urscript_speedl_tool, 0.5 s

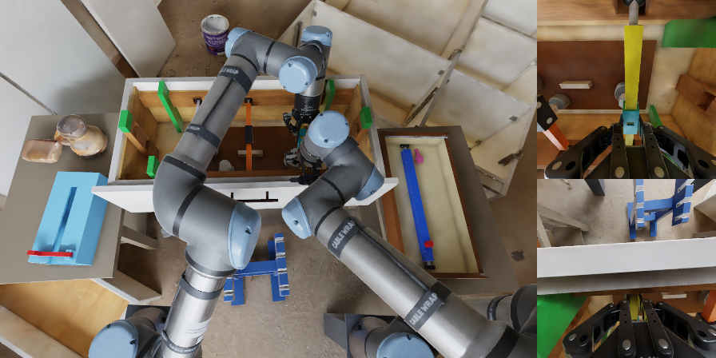R 128 774 358, -2 98 20, -100 -2 -2, 18. L 127 773 449, -1 93 -38, 100 2 2, 28. Camera 1476, 2 93 37, 100 -2 0

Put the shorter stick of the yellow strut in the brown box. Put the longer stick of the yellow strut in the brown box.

speedl(in_tool([0.001, 0.000, 0.000, 0.00, 0.00, 0.00]), a=5) # right
rq_move(254) # right
speedl(in_tool([0.008, 0.000, -0.004, 0.00, 0.00, 0.00]), a=5) # left
rq_move(254) # left
